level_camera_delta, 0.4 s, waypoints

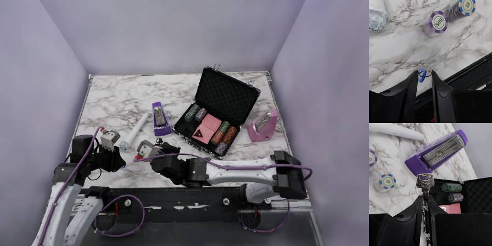R -92 696 308, -50 37 78, 49 -63 61, 7. L -280 779 270, 45 73 52, 88 -25 -41, 19. Camera 905, -1 86 50, 100 2 0

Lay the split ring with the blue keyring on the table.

R498525493464516502493 L455544493500498531487
